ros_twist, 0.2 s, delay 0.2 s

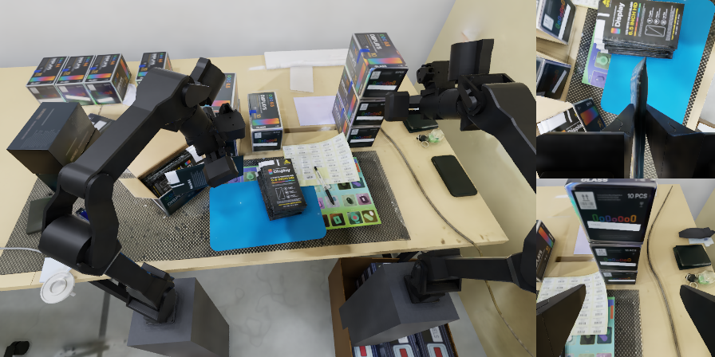R 353 -306 269, 75 1 -66, 0 -100 -2, 86. L 266 146 210, 16 -25 -95, -95 -29 -8, 6. Camera -155 73 719, 58 -4 -81, -7 -100 0

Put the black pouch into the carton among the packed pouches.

right_twist: {linear: {x: 0.000, y: 0.000, z: 0.000}, angular: {x: 0.00, y: 0.00, z: 0.00}}
right_gripper: {position: 0.086}
left_twist: {linear: {x: 0.040, y: 0.045, z: 0.004}, angular: {x: -0.03, y: 0.08, z: 0.18}}
left_gripper: {position: 0.000}
